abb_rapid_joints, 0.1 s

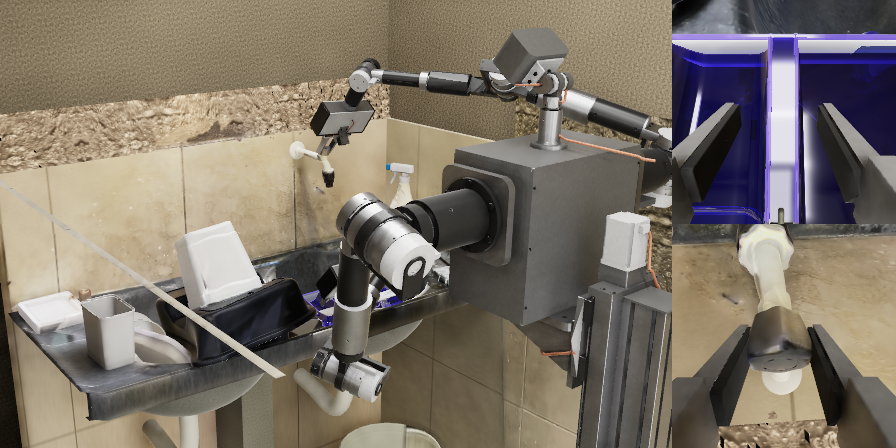R joints 16 112 -52 -15 -49 -60 38, 846 -123 340, 60 4 -80, 2 100 6, 26. L joints -110 -101 153 -94 26 92 -59, 575 60 35, 69 1 -73, 1 -100 -1, 40. Camera -946 1201 839, 76 -58 -30, -60 -80 0
T_ROB_R: MoveAbsJ [16.4,112.0,-51.6,-14.8,-49.4,-60.0,37.5], vmax, fine, tool0;
T_ROB_R: g_MoveTo 26.1;
T_ROB_L: MoveAbsJ [-110.0,-100.7,153.0,-93.9,25.9,92.2,-59.4], vmax, fine, tool0;
T_ROB_L: g_MoveTo 39.5;

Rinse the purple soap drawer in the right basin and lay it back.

T_ROB_R: MoveAbsJ [17.0,110.3,-49.6,-16.1,-48.3,-59.0,20.8], vmax, fine, tool0;
T_ROB_R: g_MoveTo 19.3;
T_ROB_L: MoveAbsJ [-109.2,-101.3,152.3,-93.9,26.5,91.9,-58.8], vmax, fine, tool0;
T_ROB_L: g_MoveTo 26.1;
